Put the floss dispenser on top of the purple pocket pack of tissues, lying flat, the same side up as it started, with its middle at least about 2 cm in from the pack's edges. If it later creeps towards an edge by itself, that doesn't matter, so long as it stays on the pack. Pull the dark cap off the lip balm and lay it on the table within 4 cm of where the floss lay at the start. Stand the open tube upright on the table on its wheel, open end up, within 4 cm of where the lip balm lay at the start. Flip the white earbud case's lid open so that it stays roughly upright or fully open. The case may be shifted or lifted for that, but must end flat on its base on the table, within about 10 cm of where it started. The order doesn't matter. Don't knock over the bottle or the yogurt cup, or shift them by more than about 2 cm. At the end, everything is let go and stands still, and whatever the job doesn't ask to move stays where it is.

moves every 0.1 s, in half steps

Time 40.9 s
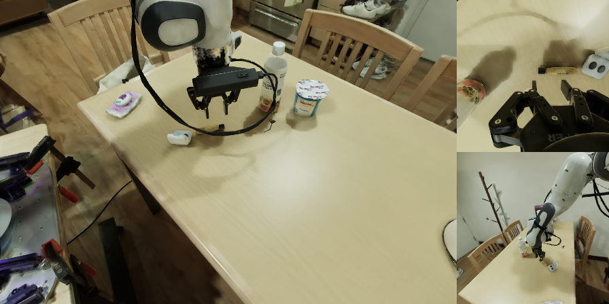C552 R492620378501600503404502472050e410481335

R486484484493504503500
R488488483493504503500
R486488484493504503500
R488488488495502502500
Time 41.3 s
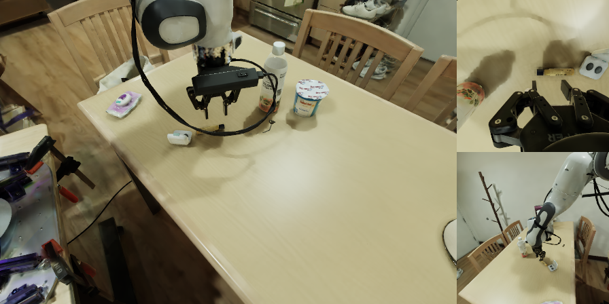C552 R491620376500600501404500473050e410480335

R490488493
R492492497
R494496496
R496500495
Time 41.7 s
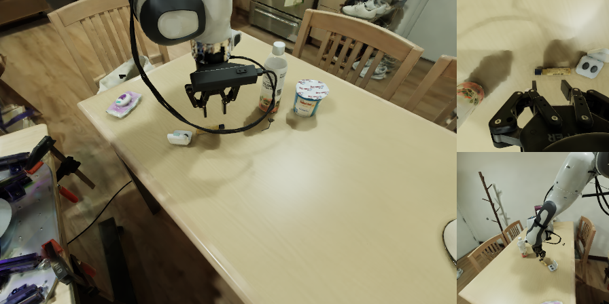C552 R491618376500600500404500474050e409479335

R498502496
hold
hold
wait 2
R503500501499540498500
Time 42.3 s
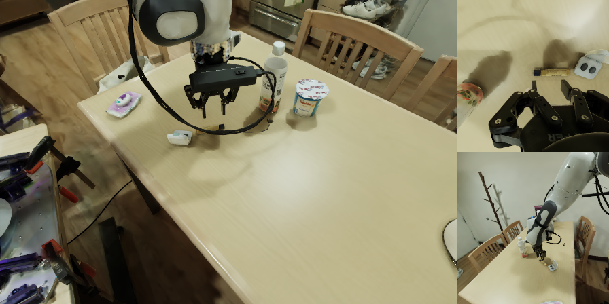C552 R490618375499600500403499474050e409479334

R503500501499580498500
R502502504499610498500
R499504507502626499500
R497506508503632501500
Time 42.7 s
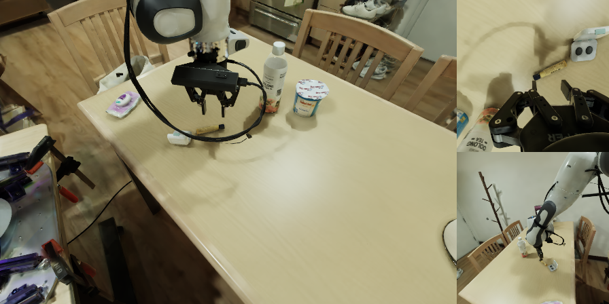C552 R490617375501600500404501527050e406479337

R499508507503636501500
R502512504501636502500
R504512505501636502500
R512520503499604503500
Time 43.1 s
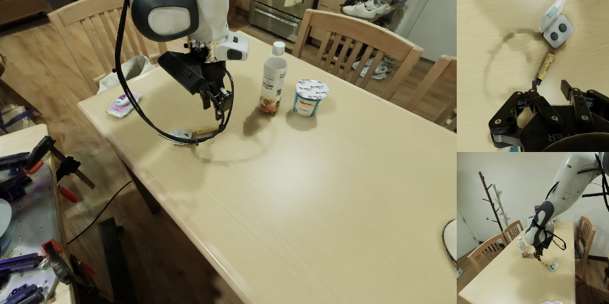C552 R490617375500600500442500581050e403479340

R521526502498570501500
R531540501498548501500
R539548500500536500500e535544528
R537544503500526500500e533542525
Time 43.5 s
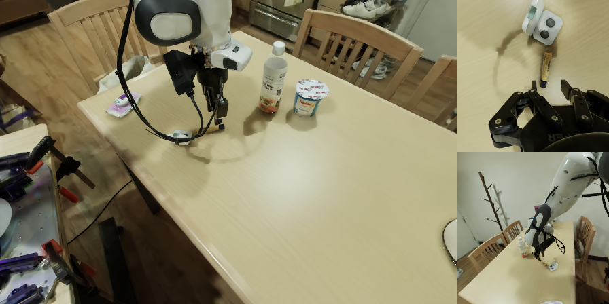C552 R491620373500600499465501594050e404482342

R534546507500518500500
R530544513503514501500
R525544517503512501500
R523542516503510501500
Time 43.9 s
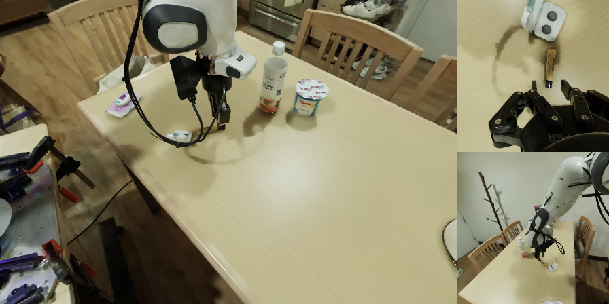C552 R493623372500600499471501596050e406485344

R520538515502506499500
R518536516
R518536516
R518536516
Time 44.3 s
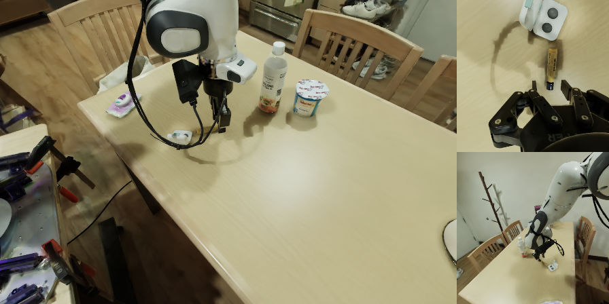C552 R494626372499600498472502596050e407486345

R518534516505504498500
R518530516505502498500
R518524516
R518520516
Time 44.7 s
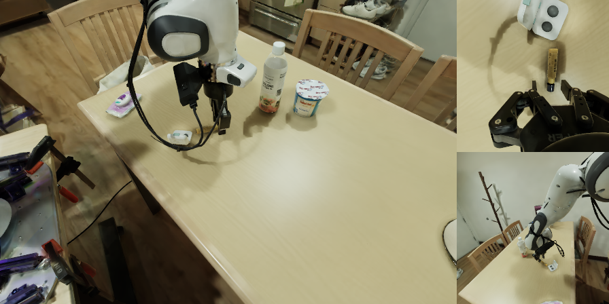C552 R494628372499600498473502596050e408488346

R518518516
R515518515
R514518511
R511514506
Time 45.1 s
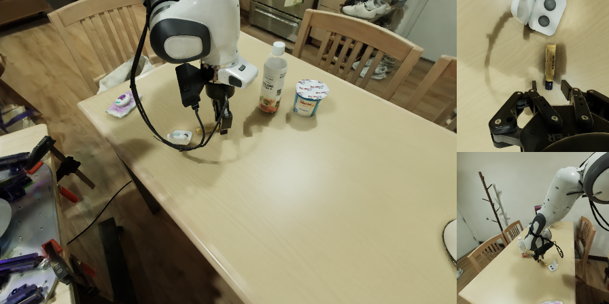C552 R495629374500600500474500596050e409489346

R508508503
R503502501
hold
R498496501
